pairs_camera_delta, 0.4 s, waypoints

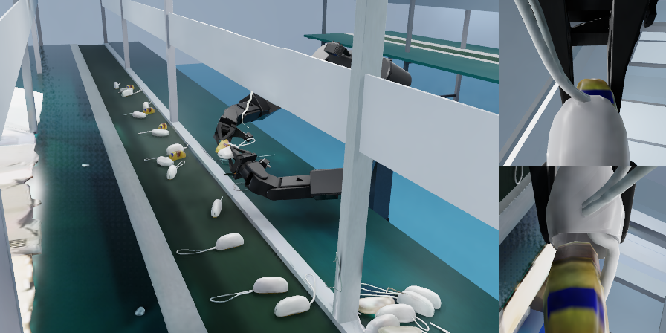R -104 -91 1913, -15 56 -82, 31 -76 -57, 21. L -65 -53 1880, -57 -63 52, -33 76 56, 29. Camera 808, 0 -94 -34

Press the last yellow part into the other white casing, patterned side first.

R: position x=+13 y=+4 z=-3 rotation rx=-4.3 ry=+9.5 rz=+7.5 grip=-11 | L: position x=+2 y=-2 z=+2 rotation rx=-0.3 ry=+0.4 rz=+0.3 grip=-13
